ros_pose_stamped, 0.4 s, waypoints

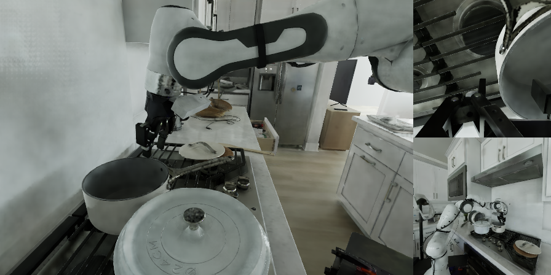R 664 296 185, 21 7 -97, -31 95 0, 53. Camera 214 589 425, 62 -70 -36, -74 -67 4
pose: {position: {x: 0.6640, y: 0.2961, z: 0.1851}, orientation: {x: -0.156, y: 0.981, z: 0.017, w: 0.112}}
gripper: {position: 0.0533}

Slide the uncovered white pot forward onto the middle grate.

pose: {position: {x: 0.6733, y: 0.2914, z: 0.1293}, orientation: {x: -0.170, y: 0.980, z: 0.017, w: 0.102}}
gripper: {position: 0.0540}
